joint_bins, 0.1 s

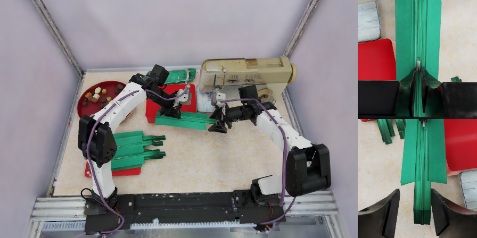R joints 11 78 55 -34 -56 -51, 275 -129 166, 14 88 -46, 98 -17 -3, 49. L joints -32 111 102 -61 43 64, 318 2 177, -15 -72 -68, -98 22 -2, 8. Camera -168 6 954, 51 0 -86, -4 -100 -2

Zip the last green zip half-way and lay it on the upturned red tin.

122 128 131 115 125 117 143 128 128 128 127 128 128 0
